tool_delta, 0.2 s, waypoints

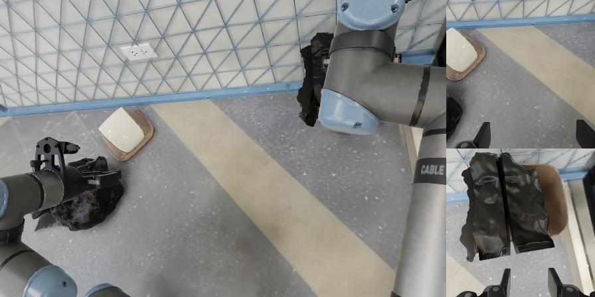R 115 599 432, 7 94 33, 97 0 -22, 42. L -500 622 287, 5 87 49, 99 1 -14, 87. Camera 1055, -26 86 43, 96 29 0

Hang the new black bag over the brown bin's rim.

R499499496500500500499 L500500500500500500501
